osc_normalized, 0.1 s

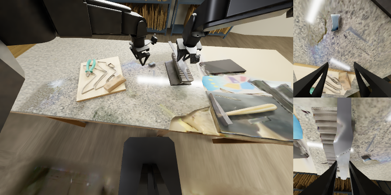R 620 -161 124, 18 2 -98, -6 100 1, 29. L 652 62 94, 1 1 -100, -86 -51 -1, 66. Base. Camera 220 26 406, 50 0 -87, -1 -100 0

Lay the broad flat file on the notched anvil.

[0.055, -0.047, -0.050, 0.018, 0.003, -0.037, 1.00, 0.061, -0.079, 0.000, -0.007, -0.006, -0.027, -0.31, 0.000, 0.000, 0.000]
